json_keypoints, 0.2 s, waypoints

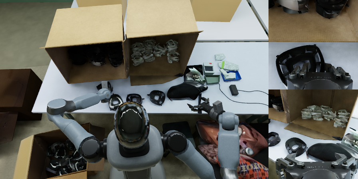R 306 -451 259, 76 30 -57, 38 -92 3, 103. L 636 175 31, 67 -3 -74, -4 -100 0, 42. Camera -189 -1 1303, 52 -4 -85, -11 -99 -2
{"right": {"points": [214.6, -486.4, 328.0, 282.7, -393.7, 257.6, 329.8, -507.5, 261.2]}, "left": {"points": [555.4, 178.6, 119.6, 634.5, 144.4, 30.6, 637.0, 206.1, 30.5]}}

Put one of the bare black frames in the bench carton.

{"left": {"points": [558.2, 183.3, 132.5, 637.3, 158.3, 43.2, 639.1, 201.7, 43.1]}}
